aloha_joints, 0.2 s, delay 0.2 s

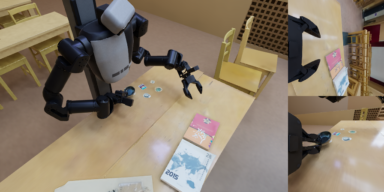R joints 14 -37 42 -121 -91 54 -25, 32 63 32, -21 73 -65, 17 -63 -76, 7. L joints 8 7 20 -116 -13 48 -44, 475 334 84, 77 -23 -60, -27 -96 4, 92. Camera 720 -579 1017, -43 53 -73, 78 63 0
[0.134, 0.118, 0.352, -2.023, -0.224, 0.836, -0.763, 1.00, 0.239, -0.647, 0.733, -2.110, -1.582, 0.935, -0.435, 0.07]

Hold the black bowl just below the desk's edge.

[0.134, 0.118, 0.352, -2.023, -0.224, 0.836, -0.763, 1.00, 0.269, -0.615, 0.781, -2.116, -1.514, 0.916, -0.433, 0.00]
